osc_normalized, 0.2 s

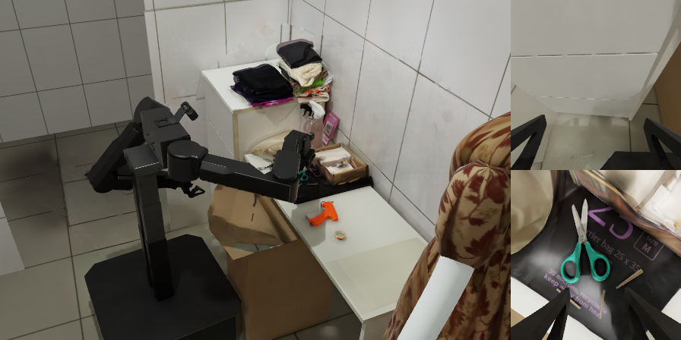R 618 -189 90, 28 19 -94, 52 -86 -1, 54. L 317 264 -204, 85 8 -52, 0 -99 -15, 100. Base. Camera -336 -1623 1239, 38 73 -56, 89 -46 0

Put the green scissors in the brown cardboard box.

[0.033, 0.065, 0.006, 0.002, -0.003, 0.049, -0.08, 0.000, 0.000, 0.000, 0.000, 0.000, 0.000, -0.99, 0.000, 0.000, 0.000]
